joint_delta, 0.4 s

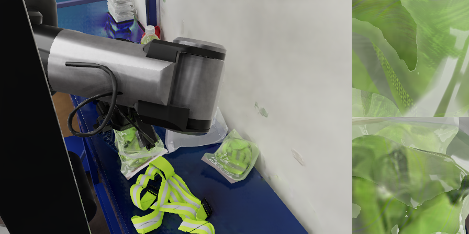R joints -79 -56 97 -128 115 -48 -89, 215 -28 104, -5 34 -94, -99 -11 1, 101. L joints 4 30 -30 -103 -96 -48 -6, 220 -8 35, 15 -87 -47, -99 -17 0, 88. Camera 37 -740 789, 31 68 -66, 91 -41 0

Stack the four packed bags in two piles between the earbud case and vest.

R466476481467460483500501 L509516509482510495498513
